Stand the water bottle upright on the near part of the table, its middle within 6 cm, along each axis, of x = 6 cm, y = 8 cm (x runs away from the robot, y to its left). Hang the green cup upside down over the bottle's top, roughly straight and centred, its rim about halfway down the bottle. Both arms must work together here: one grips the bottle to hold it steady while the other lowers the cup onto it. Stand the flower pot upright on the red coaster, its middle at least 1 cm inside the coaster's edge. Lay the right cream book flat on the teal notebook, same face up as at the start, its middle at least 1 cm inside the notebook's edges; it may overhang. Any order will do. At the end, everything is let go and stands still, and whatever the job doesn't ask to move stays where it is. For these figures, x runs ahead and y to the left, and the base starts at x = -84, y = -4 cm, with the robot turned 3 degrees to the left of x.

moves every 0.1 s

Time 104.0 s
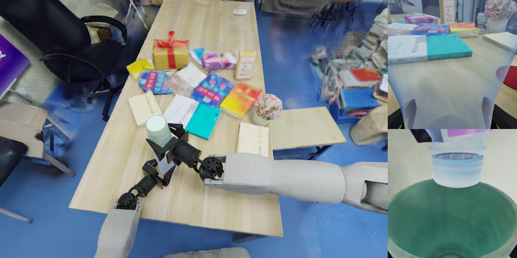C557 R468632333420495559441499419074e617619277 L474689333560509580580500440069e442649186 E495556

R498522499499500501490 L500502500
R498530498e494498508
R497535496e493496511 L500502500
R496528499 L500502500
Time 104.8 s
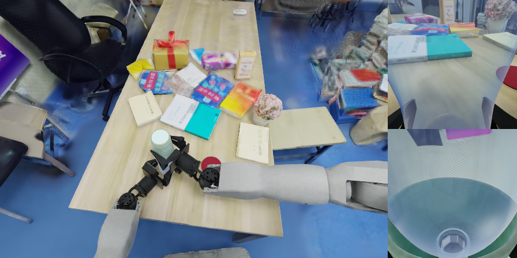C557 R468653332420494559441498419074e613621279 L475689333560509579579500439069e442649186 E495556

R499526500 L500502500
R498517501 L498502501
R499517501 L498502500
R499517500 L500502499
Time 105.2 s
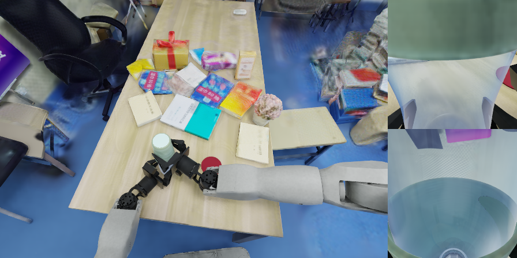C557 R467658333419494559441498419074e611621279 L475689333560509580580500440069e442649186 E495556

R500518500
R500513500
R500509500
R500506500
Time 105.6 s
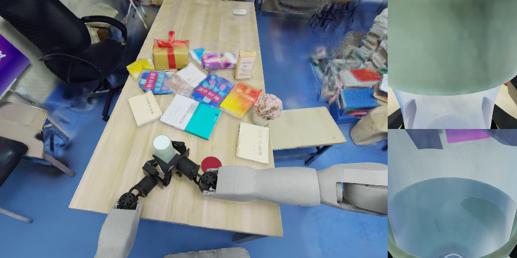C557 R468660333419494559441498419074e610622278 L475689333560509580580500440069e442649186 E495556

R500506500
R500505500
R500503500 L500502500
R500503500
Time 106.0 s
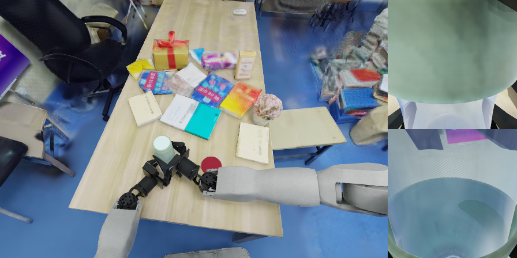C557 R468661333419494559441498419074e609623278 L475689333560509580580500440069e442649186 E495556

R500502500 L499502500
R500502500 L499502500
R500502500
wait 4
R500502500
L501502500
R500501500500500500517 L500502500500500500522
R500501500500500500517 L500502500500500500522
R500501500500500500516 L500502500500500500519
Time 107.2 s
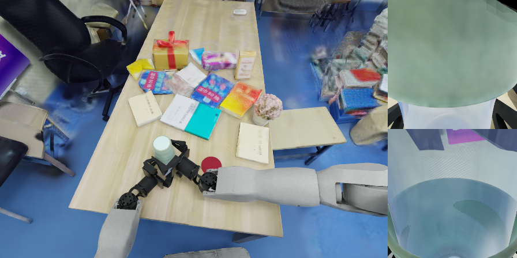C557 R468661333420494559441498420088e610623278 L475689333560509579580500440087e442649186 E495556

hold
R509502492 L493501491
R519503485 L486499482
R532506476 L479500470
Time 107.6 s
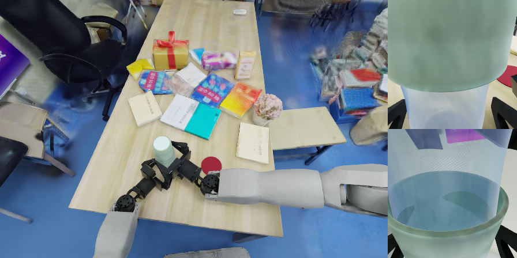C557 R470661329419494559441498419089e613622277 L472688329560509579580500440089e441648183 E495556

R541510473 L472501463
R539508477498500501500 L472496464498499502500
R531504481497500502500 L474491468497498503500
R525500486491500506500 L472479472495497504500
